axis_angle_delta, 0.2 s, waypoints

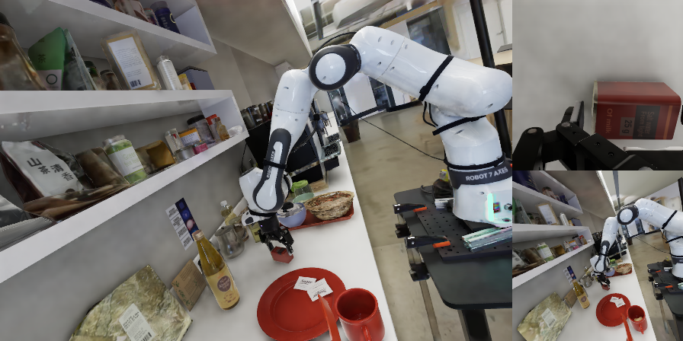R 630 13 30, 0 -1 -100, -92 39 0, 88. Camera 250 782 531, 40 -89 -19, -87 -31 -37

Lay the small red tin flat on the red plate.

gripper: 4.8
